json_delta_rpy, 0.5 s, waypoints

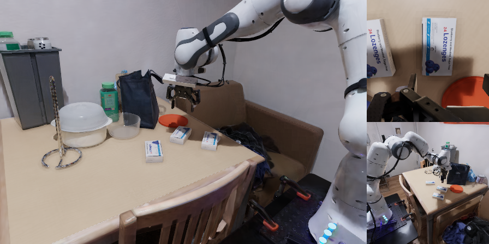R 681 -3 133, 2 -3 -100, 85 52 1, 87. Camera -59 643 522, 68 -61 -41, -64 -77 7

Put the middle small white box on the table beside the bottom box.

{"arm": {"position": {"x": -11.9, "y": 7.4, "z": 5.8}, "rotation": {"roll": 1.7, "pitch": 1.2, "yaw": 0.8}, "grip": 1.00}}
